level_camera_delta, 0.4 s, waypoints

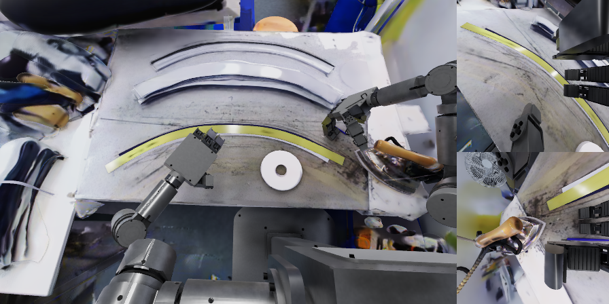R 404 653 276, 38 58 -72, -7 -76 -65, 121, tips -61 -29 152, -100 -166 147, -77 -188 143, -6 -90 62. L -95 625 196, -14 99 6, 17 -4 98, 62, tips -57 76 133, -69 145 127, -47 171 130, -11 105 32. Camera 747, -2 94 33, 100 2 0

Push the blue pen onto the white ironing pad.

R506505507500502500503t500500500i500501500m501501500r500500500 L500500500500500500503t500500500i500499500m500500500r500500500
